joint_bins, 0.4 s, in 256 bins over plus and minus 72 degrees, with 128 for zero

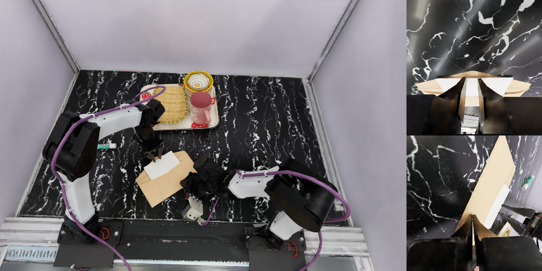R joints 53 92 30 11 -27 -109, 174 13 19, -2 72 -69, 14 69 71, 0. L joints -27 113 75 -54 1 -64, 283 126 18, -2 -1 -100, 60 -80 -1, 18. Camera -128 -50 870, 52 -1 -86, 3 -100 2

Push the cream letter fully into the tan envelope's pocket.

128 128 128 128 128 128 0 127 127 128 127 129 128 54
